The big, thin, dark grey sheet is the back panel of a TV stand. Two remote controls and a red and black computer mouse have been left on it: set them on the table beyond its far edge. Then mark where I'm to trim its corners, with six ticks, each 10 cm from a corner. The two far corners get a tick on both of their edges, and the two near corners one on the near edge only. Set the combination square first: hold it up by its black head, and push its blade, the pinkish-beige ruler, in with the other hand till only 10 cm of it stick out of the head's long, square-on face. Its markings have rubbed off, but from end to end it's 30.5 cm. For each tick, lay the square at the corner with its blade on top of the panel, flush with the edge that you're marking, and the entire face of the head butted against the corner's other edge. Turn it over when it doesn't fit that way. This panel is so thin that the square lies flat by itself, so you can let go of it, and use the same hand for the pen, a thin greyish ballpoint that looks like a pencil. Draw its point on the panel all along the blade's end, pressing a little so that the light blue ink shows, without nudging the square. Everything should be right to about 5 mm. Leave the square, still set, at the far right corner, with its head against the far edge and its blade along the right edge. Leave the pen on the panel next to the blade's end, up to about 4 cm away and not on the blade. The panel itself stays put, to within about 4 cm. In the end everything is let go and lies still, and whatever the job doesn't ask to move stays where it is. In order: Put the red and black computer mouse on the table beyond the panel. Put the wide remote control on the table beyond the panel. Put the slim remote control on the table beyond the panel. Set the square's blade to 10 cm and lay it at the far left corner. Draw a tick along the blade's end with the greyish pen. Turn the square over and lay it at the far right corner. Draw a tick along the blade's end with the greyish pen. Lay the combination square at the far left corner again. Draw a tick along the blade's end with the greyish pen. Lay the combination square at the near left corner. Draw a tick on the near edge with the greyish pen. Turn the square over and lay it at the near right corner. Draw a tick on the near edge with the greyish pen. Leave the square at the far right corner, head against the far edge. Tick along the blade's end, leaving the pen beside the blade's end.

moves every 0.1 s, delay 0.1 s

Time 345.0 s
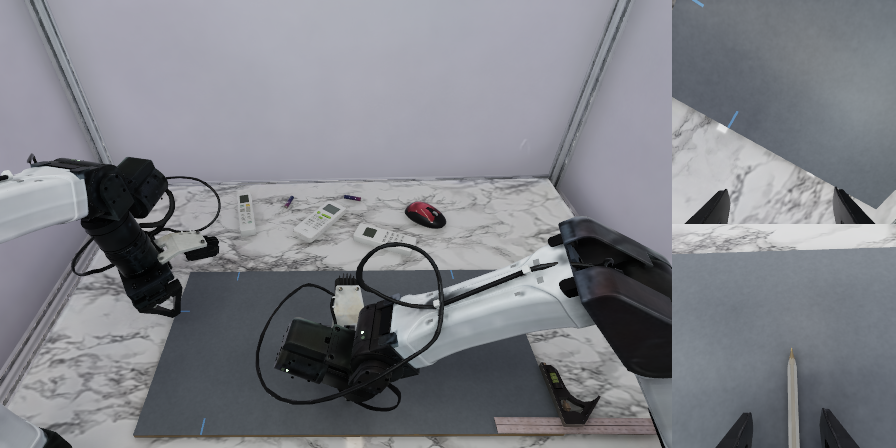C541 R503649352490565576599509505040 L432635359515598510554500416061

R510502511511502492500
R509506511511502492500
R509508511511502491500
R510506511510502492500
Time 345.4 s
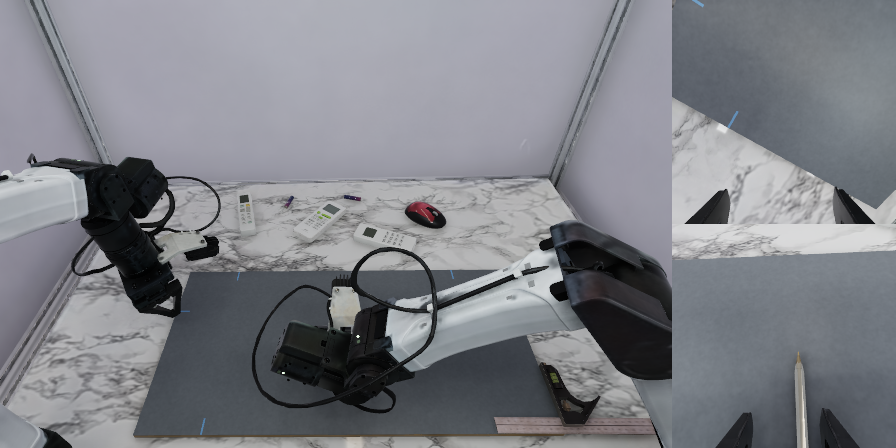C541 R502651353490563577599510505040 L432635359515598510554500416061

R511502510510502492500
R512498510510502492500
R513497510509502492500
R514498509509502491500
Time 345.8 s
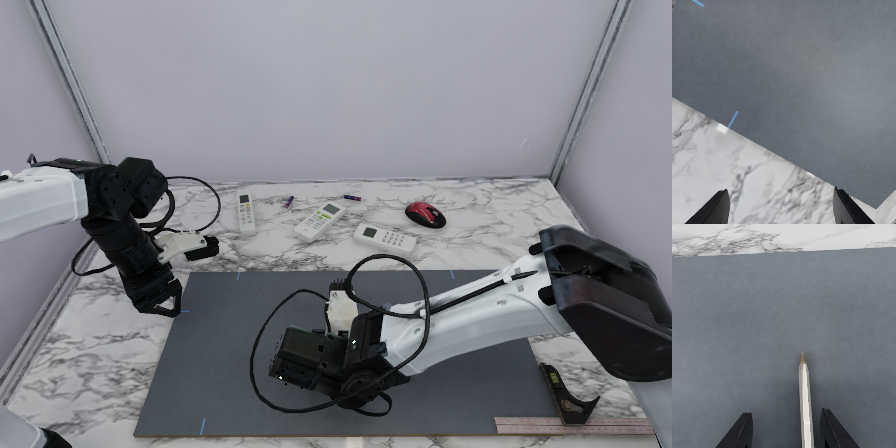C541 R501652353490562578599510505040 L432635359515598510554500416061

R514499509509502491500
R514500508508502492500
R512500507507502493500
R511499505505501494500
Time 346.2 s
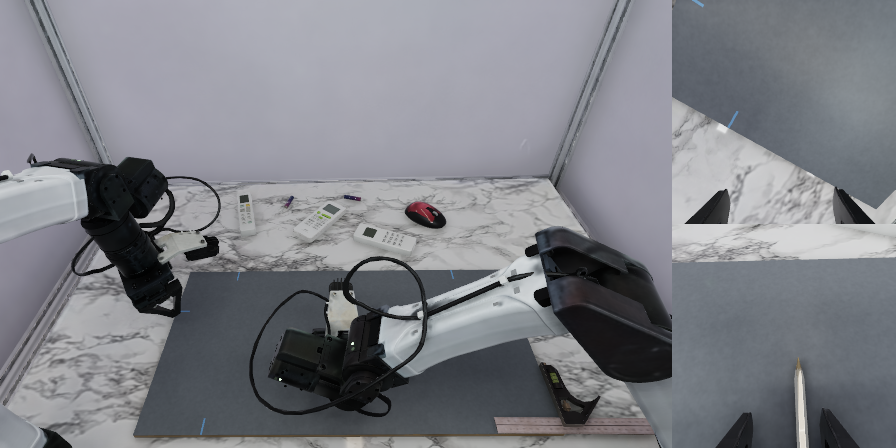C541 R502651355493558581600506504040 L432635359515598510554500416061

R509500503503501496500
R508502501501501497500
R506503500
R504502500
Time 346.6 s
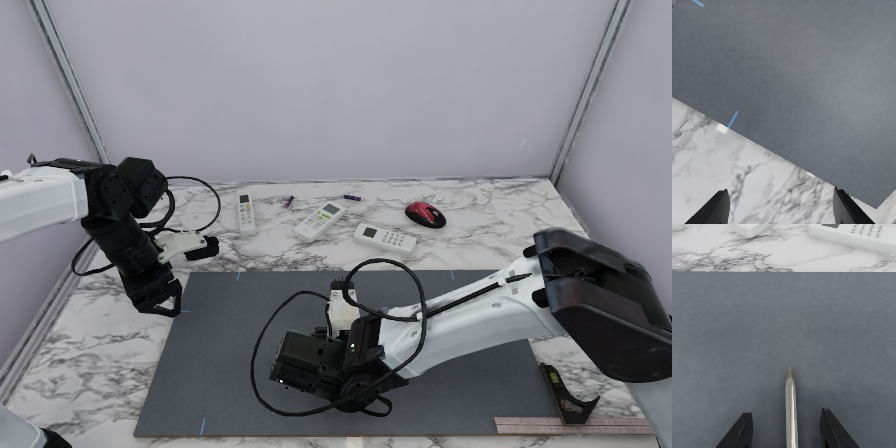C541 R504651355495556583600503504040 L432635359515598510554500416061

R502502500
R501502500
hold
hold
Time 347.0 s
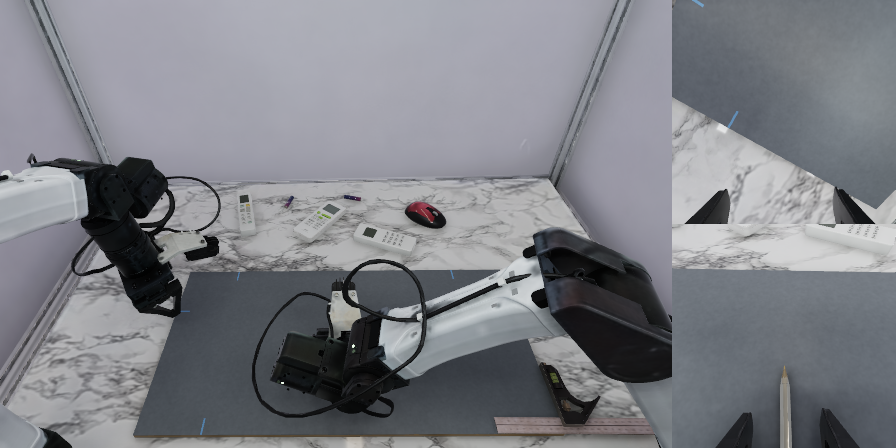C541 R504651355496556583600502504040 L432635359515598510554500416061

hold
R499504499
R499507499
R499512499
R499516499
R497516499
R495511500500501503500
R494508500500501504500
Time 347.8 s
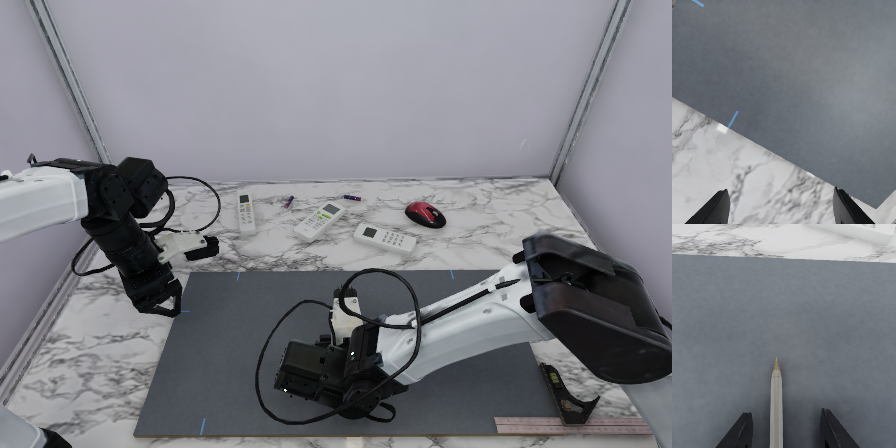C541 R506656355498557582600499503040 L432635359515598510554500416061

R494507500500501504500
R493507500500501504500
R493506500500500504500
R493506500501500504500
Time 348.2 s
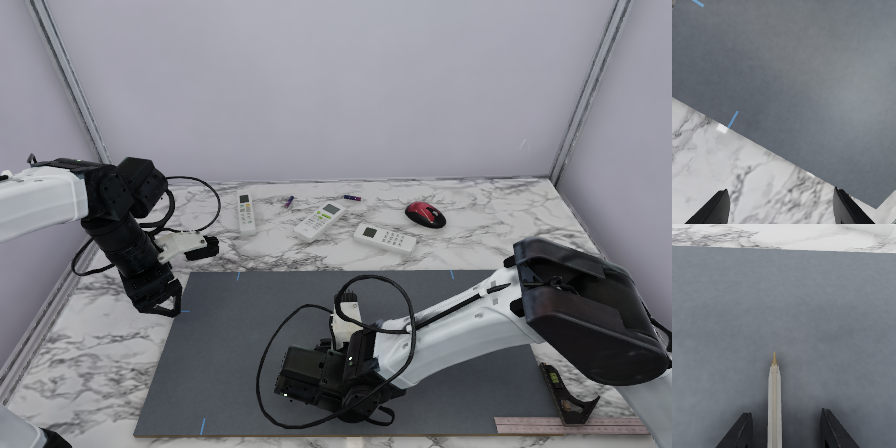C541 R506659355499557582600499502040 L432635359515598510554500416061

R493503500501500504500
R494501500501500504500
R495501500
R495500500
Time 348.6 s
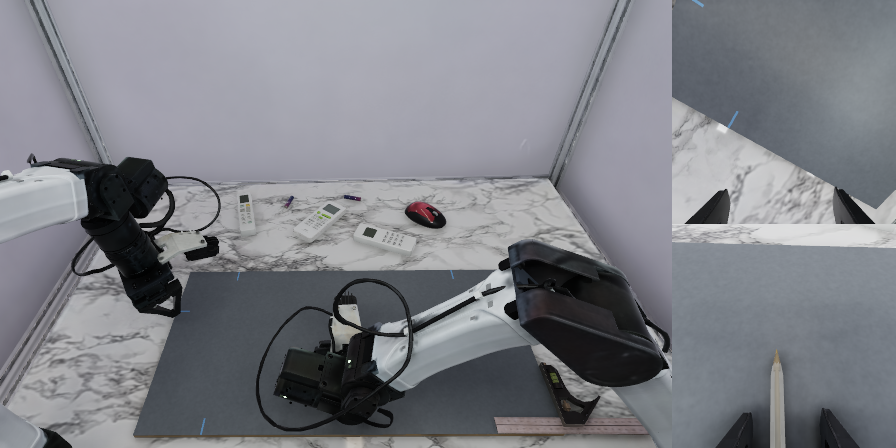C541 R505659355498556583600500502040 L432635359515598510554500416061

R495500500
R496500500
R496500500
R497500499
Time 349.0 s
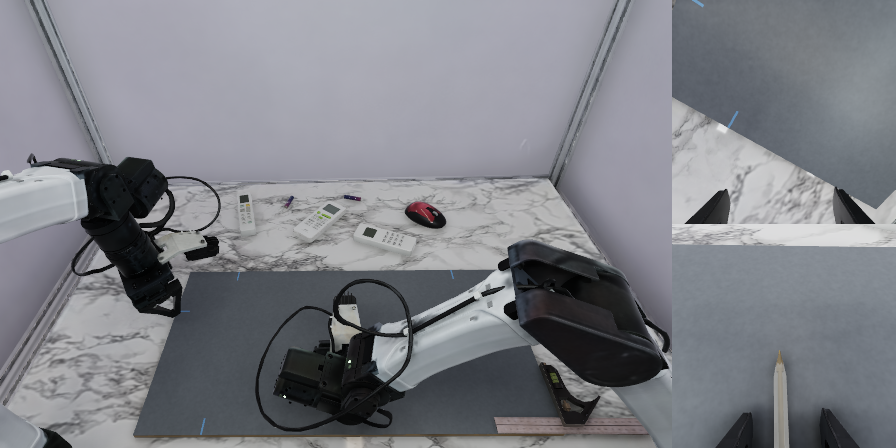C541 R505659355497556583600501502040 L432635359515598510554500416061

R498500499
hold
hold
R499500499500500500460
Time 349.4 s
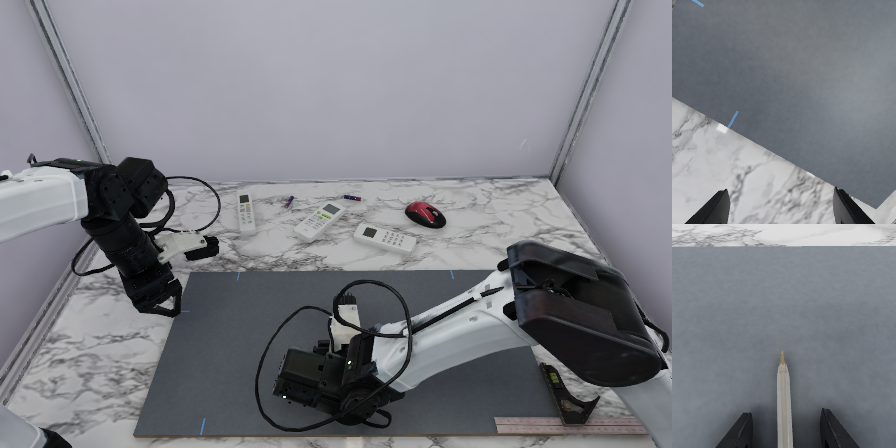C541 R504659355497556583600503502040 L432635359515598510554500416061

R500500499500500500460
R500494500499500500477
R499488500499500500494
R504480498496500500494
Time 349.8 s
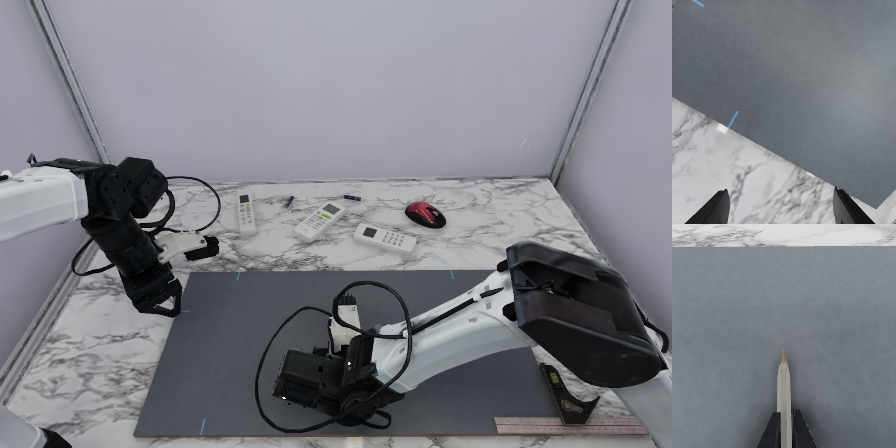C541 R504659355497556583600503502007 L432635359515598510554500416061

R509473495493501500494
R519471489486502501494
R525470483480503503494
R530471478474504505494
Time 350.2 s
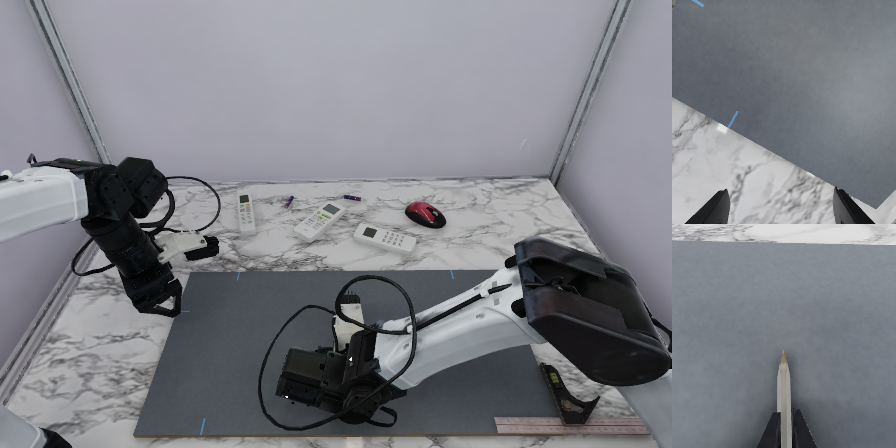C541 R507657353499560580600500501007 L432635359515598510554500416061

R535478474471504504494
R538486472469505503494
R541490472467505502494
R541491471466506502494
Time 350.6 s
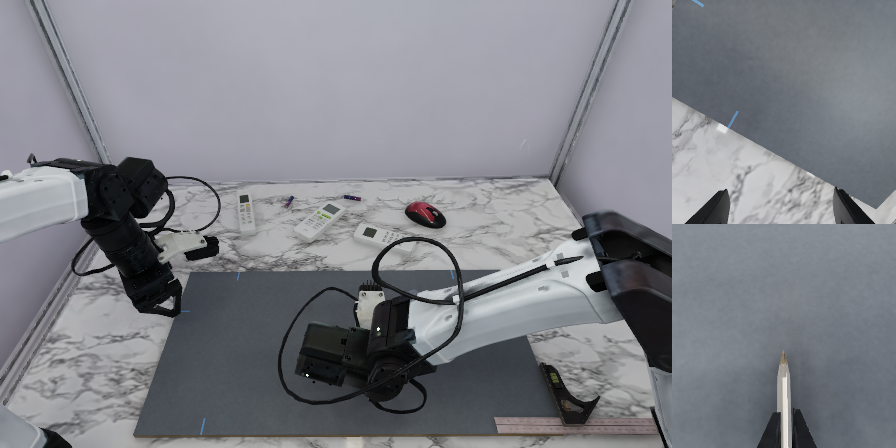C541 R516651346499578563600504497007 L432635359515598510554500416061

R541489469466506502494
R540487468466505503494
R540487466466505503494
R540487465465505503494
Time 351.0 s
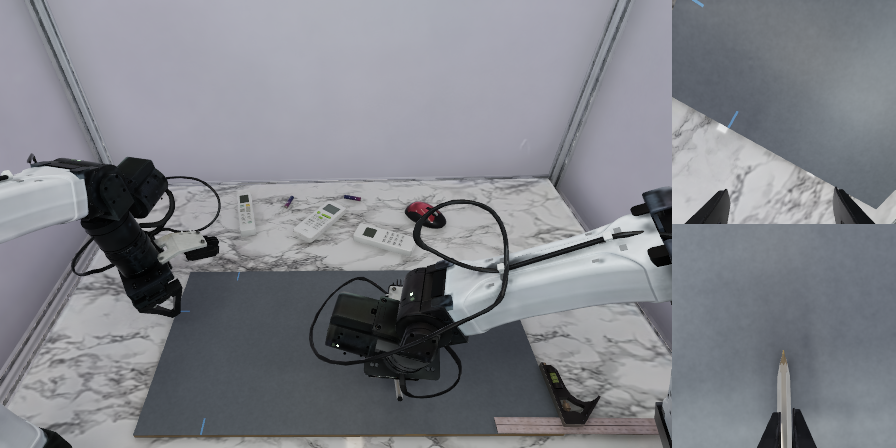C541 R526650341501590543599504491007 L432635359515598510554500416061

R539486464465505503494
R538486462465504503494
R539486461465504503494
R538485460465503504494
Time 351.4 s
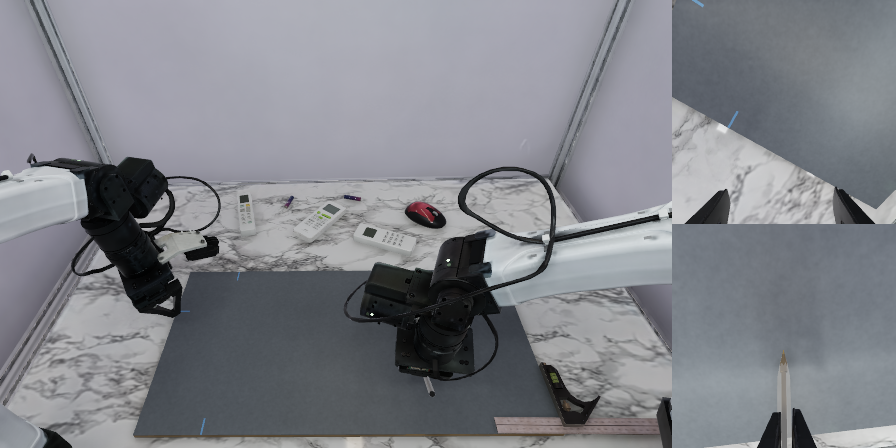C541 R536648334501599517598502483007 L432635359515598510554500416061

R538484459465503504494
R537483459466502505494
R535482459467502505494
R526483466473501505494
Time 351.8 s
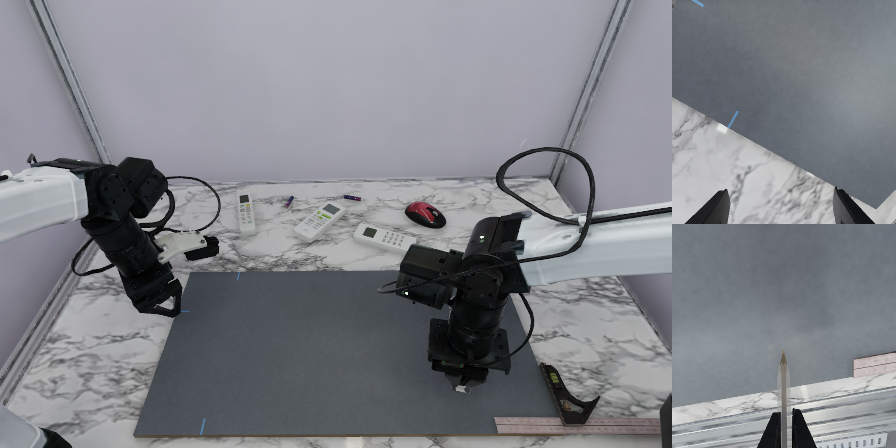C541 R548646326500599488597497477007 L432635359515598510554500416061

R521487469476501505494
R518491472478501505494
R518493473479501505494
R514495480483501505494
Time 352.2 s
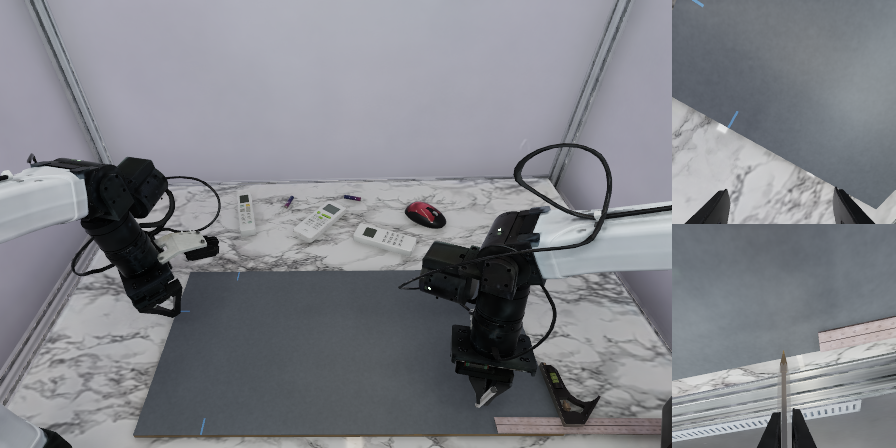C541 R554646320499596471597493475007 L432635359515598510554500416061

R508495485487500505494
R505496489490500505494
R503497491491500505494
R502497492492501505494
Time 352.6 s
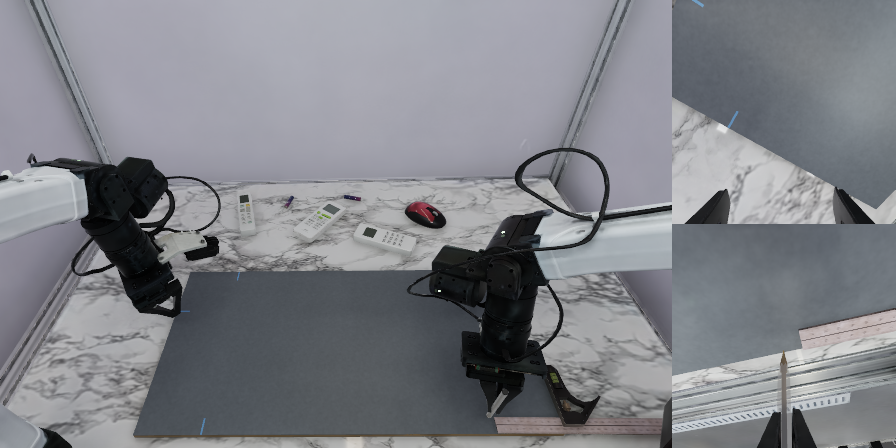C541 R556648319499594466597492476007 L432635359515598510554500416061

R501498494493501505494
R500500495493501505494
R500499495493501504494
R499497494493501504494
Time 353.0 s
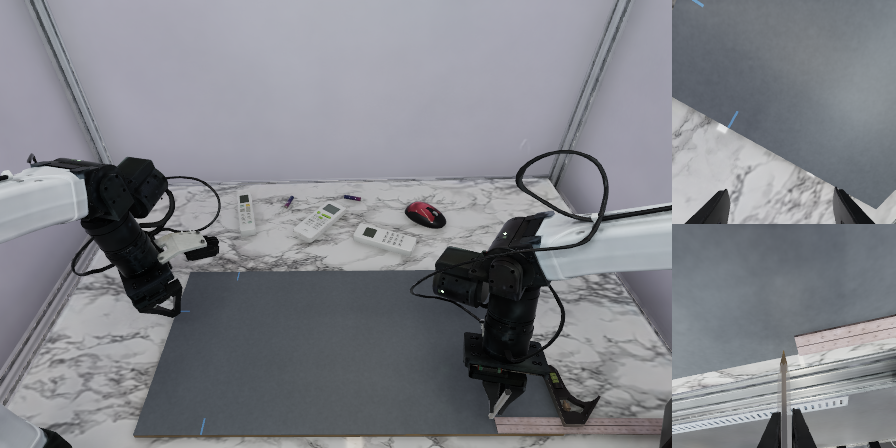C541 R557649320498594466597493476007 L432635359515598510554500416061

R499496493493501504494
R499495492493501504494
R499495492493501503494
R499495492493501503494
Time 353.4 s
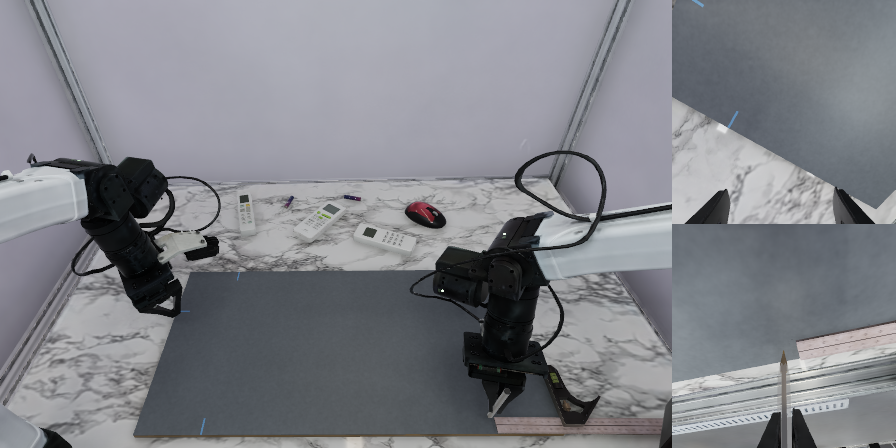C541 R557649320498594465597494476007 L432635359515598510554500416061

R500495492494501503494
R501496493495501502494
R501497494496501501494
R501497496
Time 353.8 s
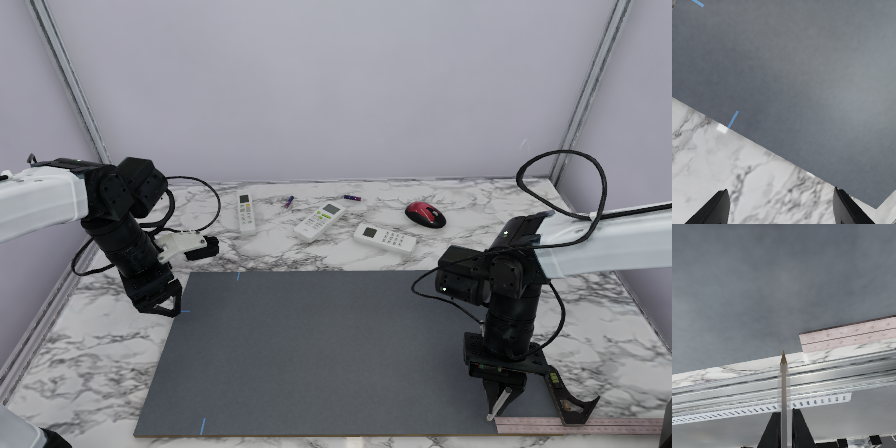C541 R557649319495592461597495476007 L432635359515598510554500416061

R501498498
hold
hold
hold
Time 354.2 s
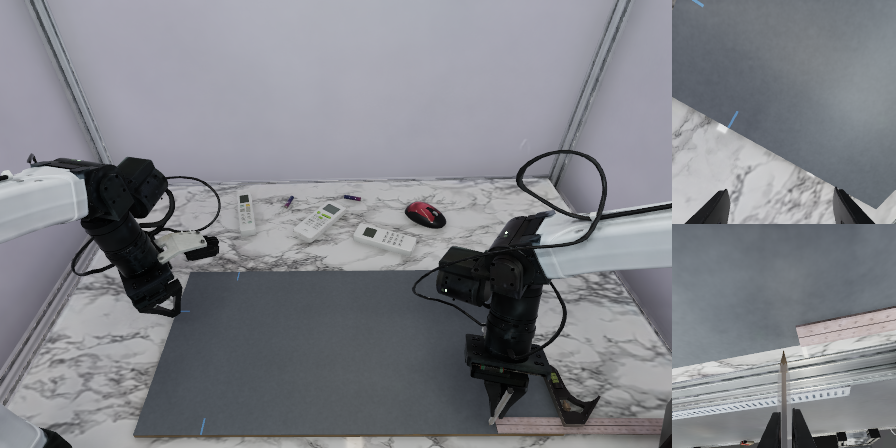C541 R557648318495591459597494476007 L432635359515598510554500416061

hold
R500499501501503498494
R500499501501507496494
R500500501500512494494
R500501501499517491494
R501504500499514491494
R502506500498511491494
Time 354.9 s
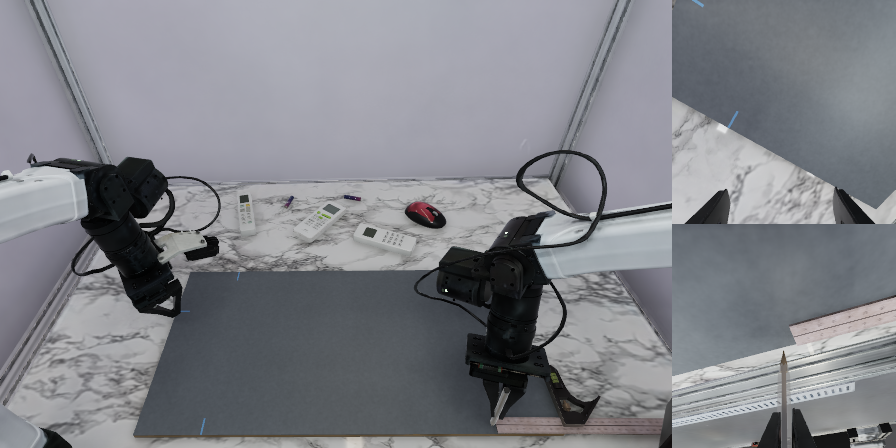C541 R557648318495591459594490467007 L432635359515598510554500416061

R502507500498507493494
R503509499497504493494
R502510499497503494494
R502508499498502495494
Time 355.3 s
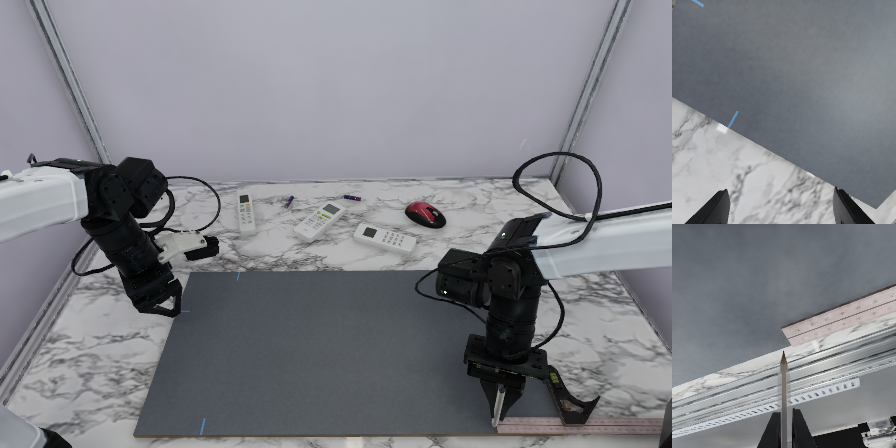C541 R558649317497590458591485462007 L432635359515598510554500416061

R501506500499502496494
R501505500499502497494
R501505500499502497494
R501504500499501497494
R501504500499501497494
R501504500499501497494
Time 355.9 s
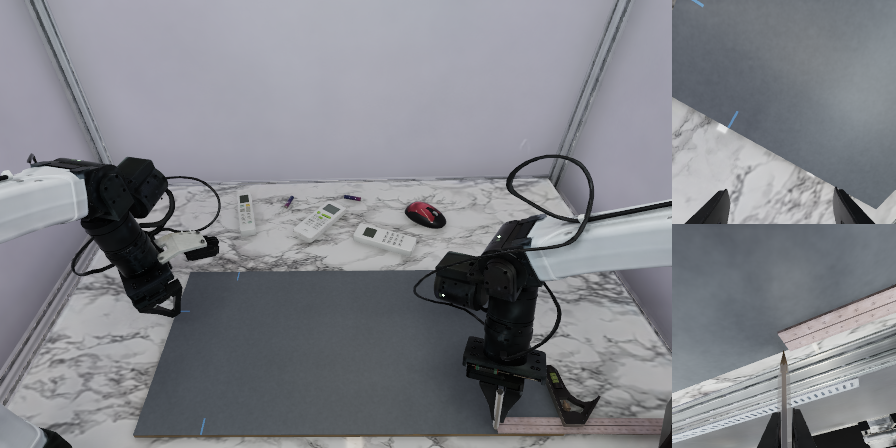C541 R558650317498590457591483461007 L432635359515598510554500416061

R500503501
hold
hold
hold
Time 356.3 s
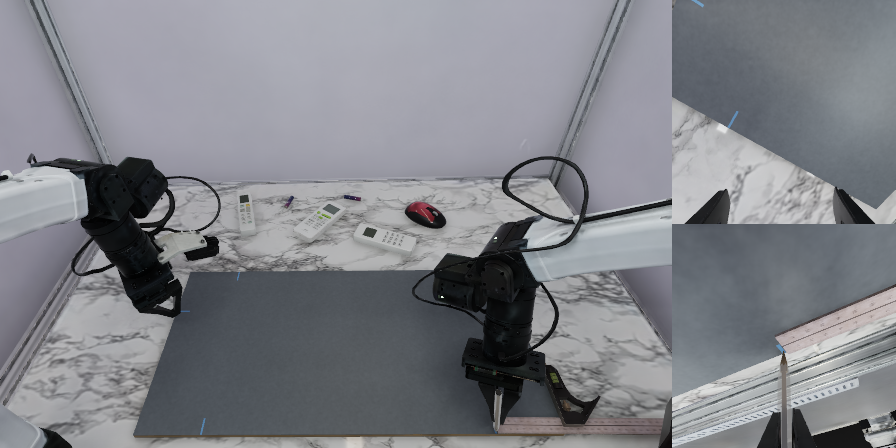C541 R558651317499590456590481460007 L432635359515598510554500416061

hold
hold
hold
hold
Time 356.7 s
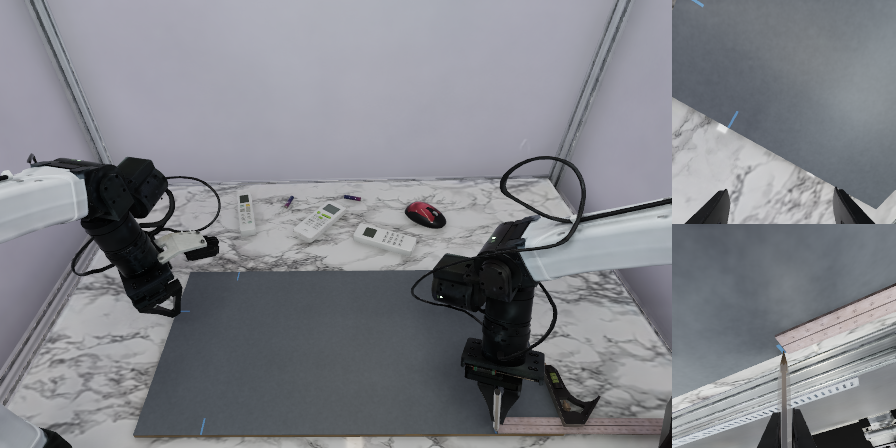C541 R558651317500590456590481460007 L432635359515598510554500416061

R500501503501499501494
R500501504501498501494
R500501508501496502494
R500501511501494503494
R500501511502494503494
R500501513503493504494
R500501516504492504494
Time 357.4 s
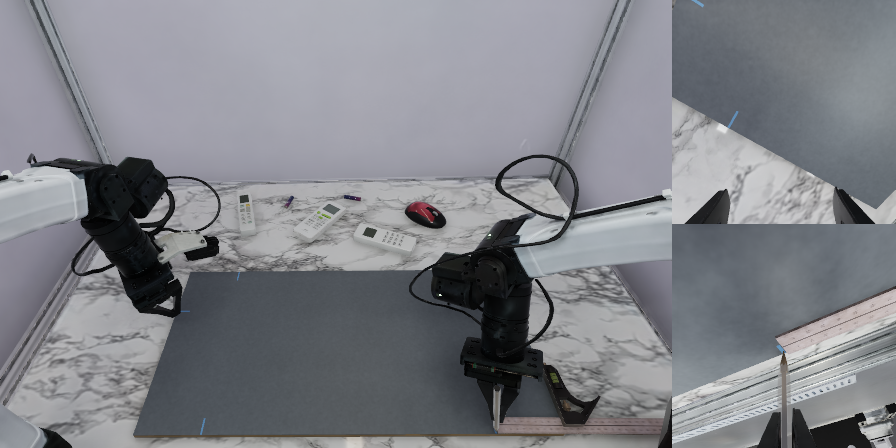C541 R558651317500588453591480463007 L432635359515598510554500416061

R499501518505492504494
R499500518505492505494
R499500519507492505494
R498501518507494505494
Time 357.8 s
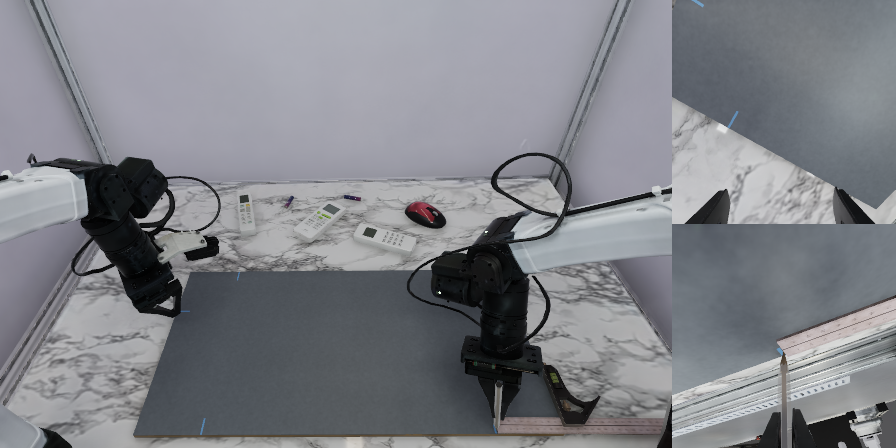C541 R558651318500587450592481467007 L432635359515598510554500416061

R497501517508495504494
R497501516508496503494
R497501516508496503494
R497501516508497503494
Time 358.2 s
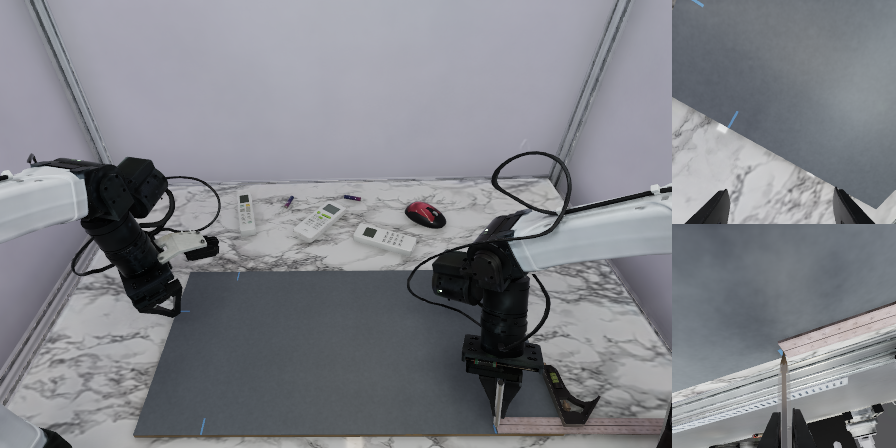C541 R559651319500587450593482468007 L432635359515598510554500416061

R497501516508497503494
R497501515507497502494
R498501513507498502494
R498501511506498502494
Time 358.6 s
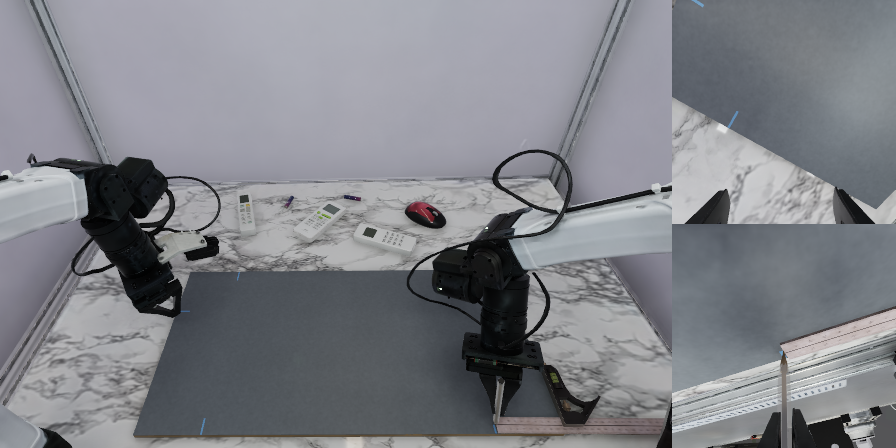C541 R559651321501588453594484470007 L432635359515598510554500416061

R498501505503499502494
R497500503
R497500503
R497500503
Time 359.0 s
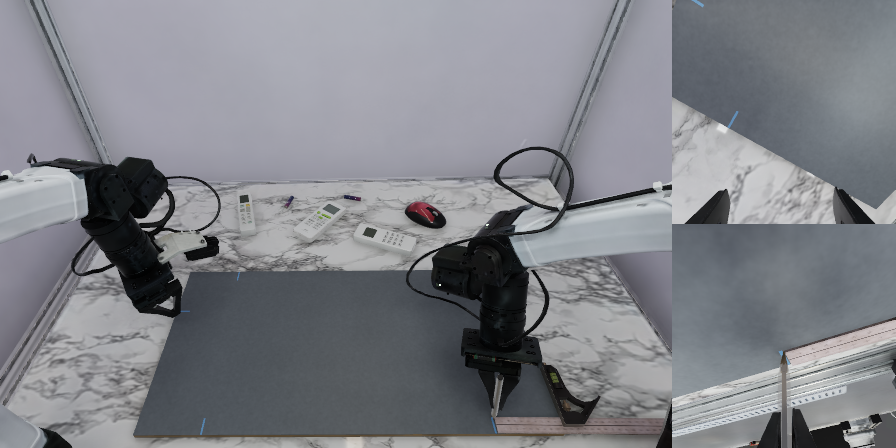C541 R559651322501589454594484470007 L432635359515598510554500416061

R497500503
R498500502
R498501502
R498501502
R498501500
R498501499
R498501499
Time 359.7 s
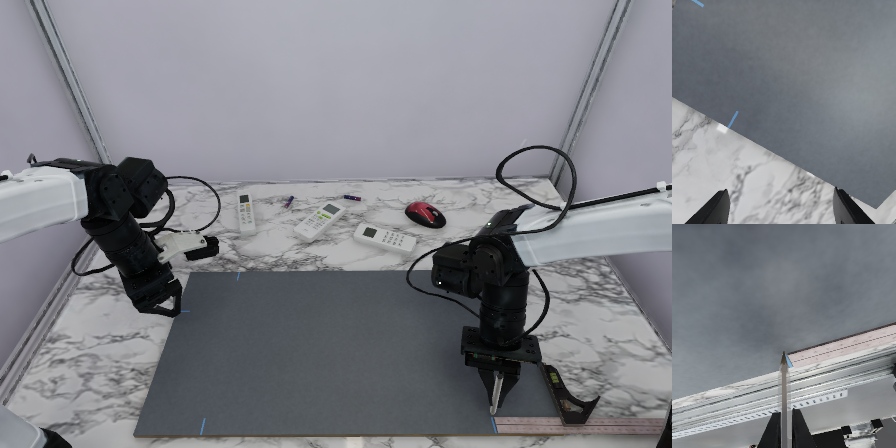C541 R558651323500590456594485471007 L432635359515598510554500416061

R498500499
R498500499
R499501499
R498500499
R498500499
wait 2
R498498499500500502494
R497495500502498504494
R495488501504496507494
R495482500505494510494
R498480495502494509494
R503480487498495506494
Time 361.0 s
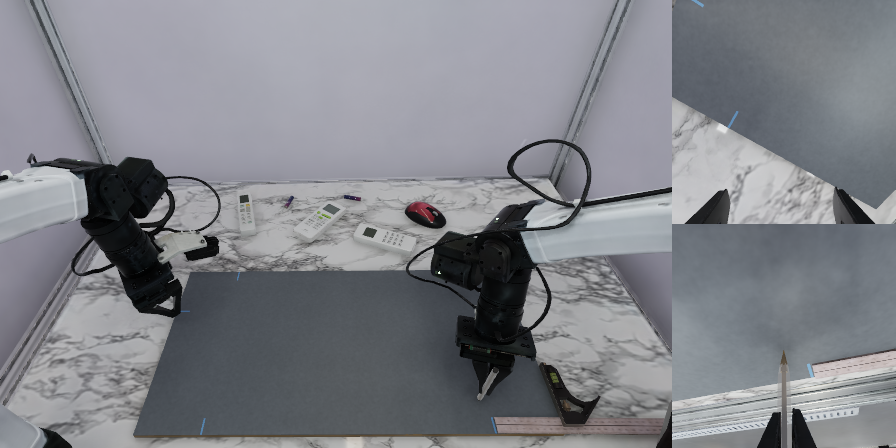C541 R555650328493594467596498473007 L432635359515598510554500416061

R507485481493497501494
R510490479490498498494
R510493480492500495494
R509493483495501494494
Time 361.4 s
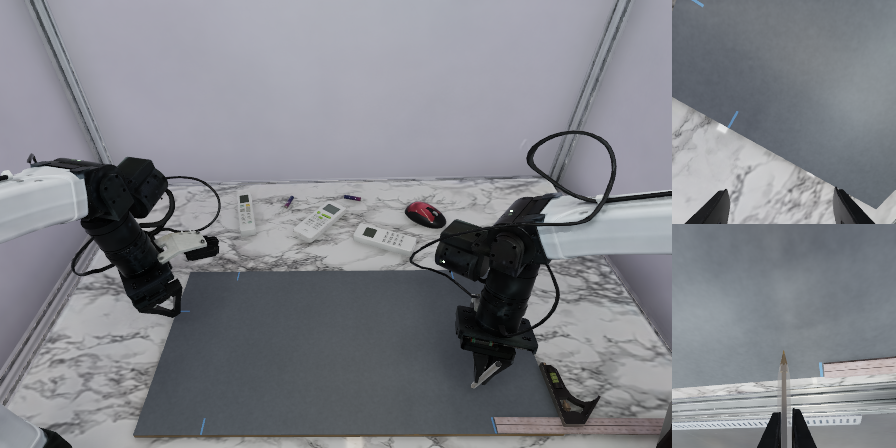C541 R554647330489596473597505477007 L432635359515598510554500416061

R508493491503503491494
R508492498509505489494
R507491503513506488494
R507491507516508488494
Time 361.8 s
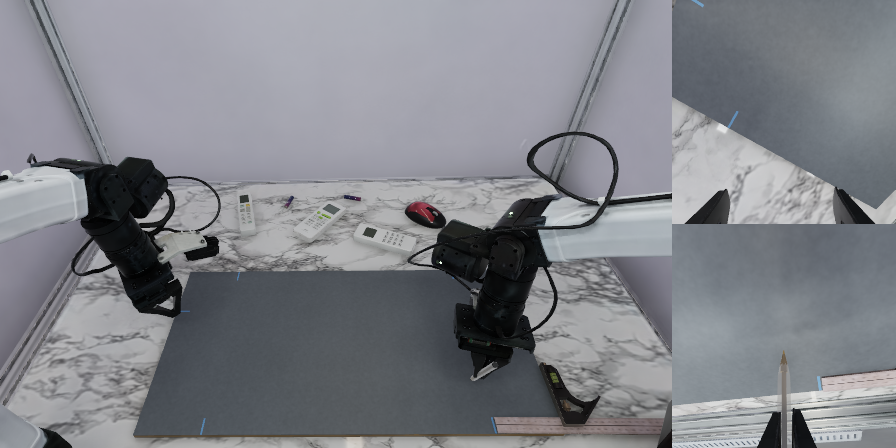C541 R554647333493598484597503477007 L432635359515598510554500416061

R507491511518509488494
R507492512519509487494
R507492513520509487494
R507492515521509487494
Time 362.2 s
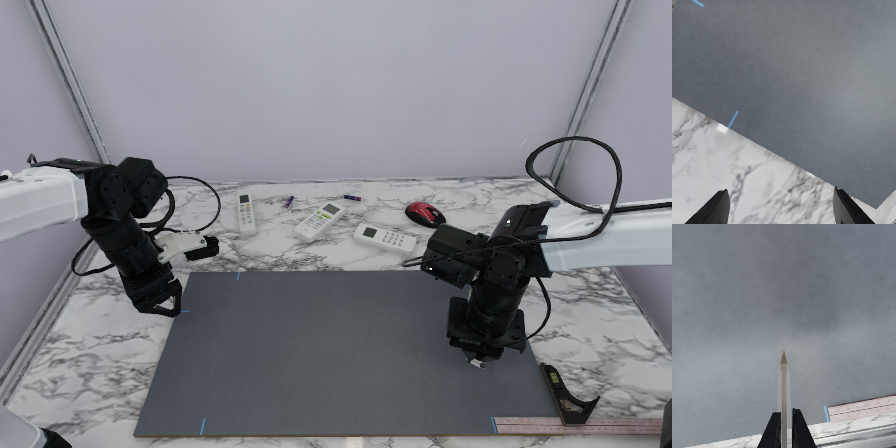C541 R553646341502599511596501472007 L432635359515598510554500416061

R508494515521509487494
R509495516521510486494
R509498517521510485494
R510500517521509485494
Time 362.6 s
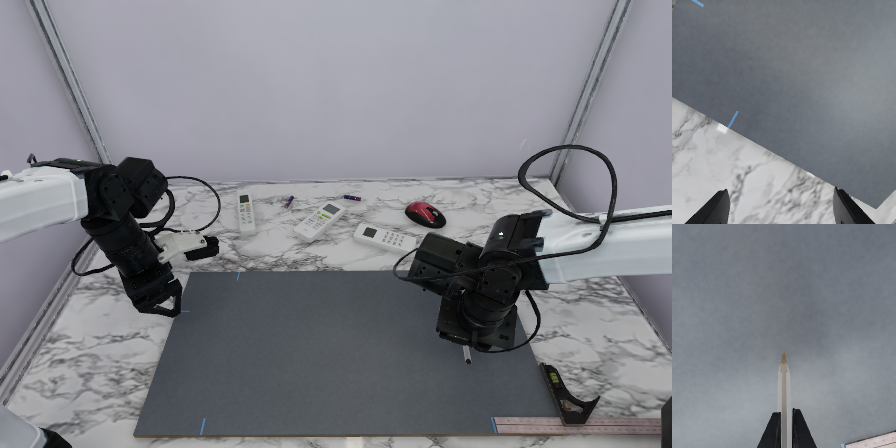C541 R552644348510593535594503466007 L432635359515598510554500416061

R510501517521509485494
R511501517522508485494
R511505516523508485494
R510508515523508485494
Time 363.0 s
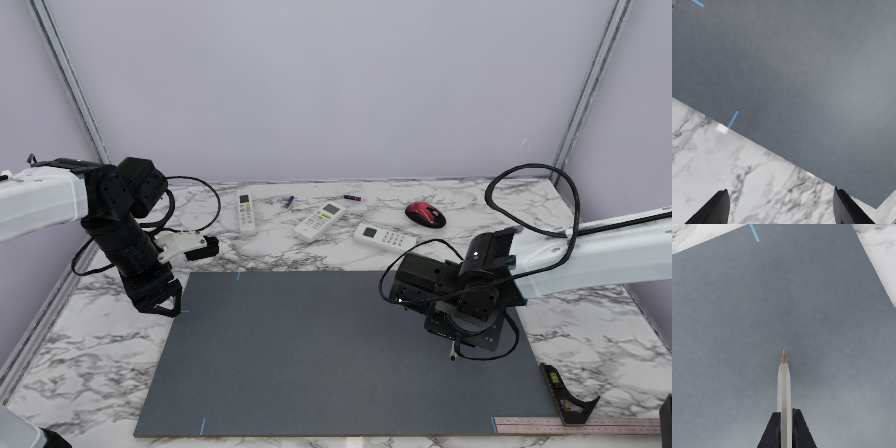C541 R551645354519582553592504461007 L432635359515598510554500416061

R509508514523508486494
R510508513523508487494
R510510508518506489494
R510512504513505490494
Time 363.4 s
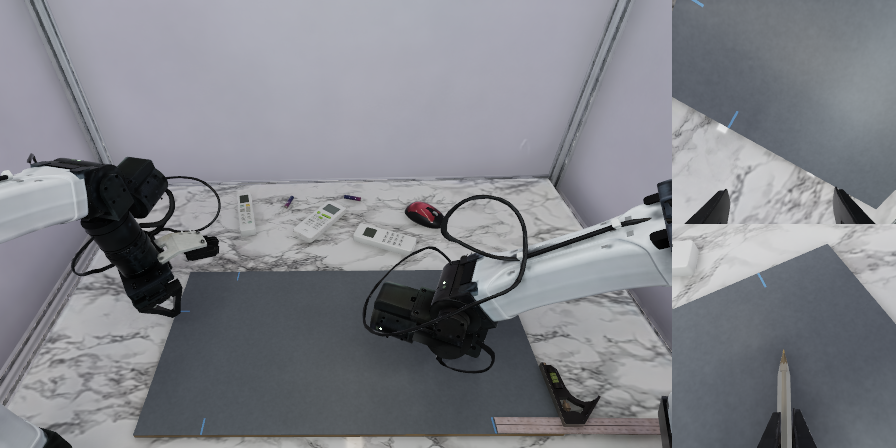C541 R550648361530563571589509455007 L432635359515598510554500416061

R510515499507503492494
R512519495502502492494
R513516492499501492494
R515517490497500490494
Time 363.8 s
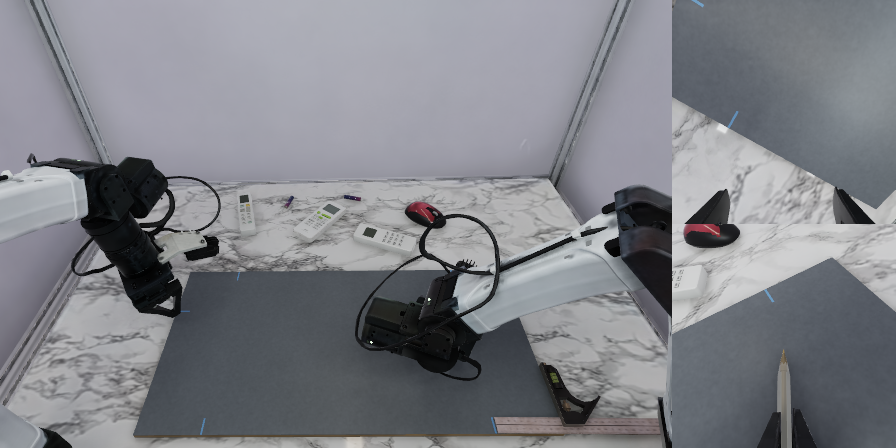C541 R549651364531557576587514454007 L432635359515598510554500416061

R516518489496500489494
R516517488495500488494
R517517487495500488494
R518516487494500487494
